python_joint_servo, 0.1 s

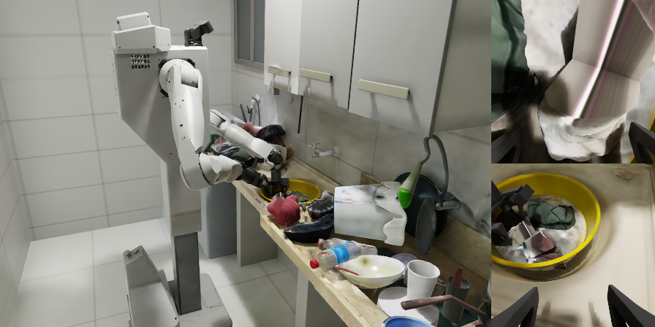R joints 18 -58 40 126 -45 -8 -40, 365 -189 102, 82 18 -54, 24 -97 4, 58. L joints 41 23 -75 -61 6 28 52, 539 14 -90, -12 -36 -92, -99 -7 15, 88. Torso joints -87. Base. Head 0 57. Camera -327 -1676 799, 35 87 -34, 93 -37 0
right.servo_j([0.318, -1.006, 0.691, 2.194, -0.788, -0.147, -0.691])
right.gripper.move(0.058)
left.servo_j([0.707, 0.402, -1.311, -1.057, 0.109, 0.482, 0.902])
left.gripper.move(0.088)
torso.move(-0.087)
base.move(0.000, 0.000, 0.000)
head.move(0.000, 1.003)

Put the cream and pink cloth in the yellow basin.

left.servo_j([0.708, 0.401, -1.311, -1.056, 0.109, 0.483, 0.902])
left.gripper.move(0.090)
